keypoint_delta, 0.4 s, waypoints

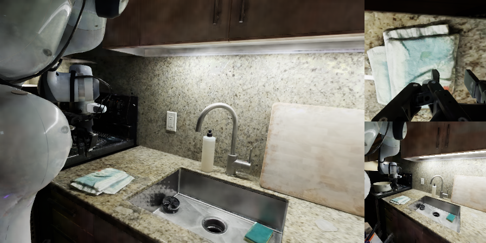R -382 302 799, 1 100 0, -88 1 47, 40. Camera 431, 1 18 98, 100 -6 0

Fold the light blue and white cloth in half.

R488568527498501502498499502
